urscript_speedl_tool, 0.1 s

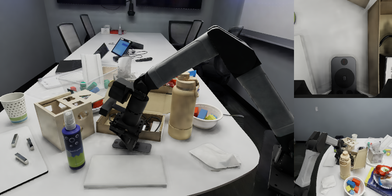R -38 444 526, -34 94 6, 20 1 98, 45. Camera 458, 1 44 90, 100 -3 0

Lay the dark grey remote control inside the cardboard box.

speedl(in_tool([0.030, -0.002, -0.110, 0.01, -0.08, 0.00]), a=5)
rq_move(131)
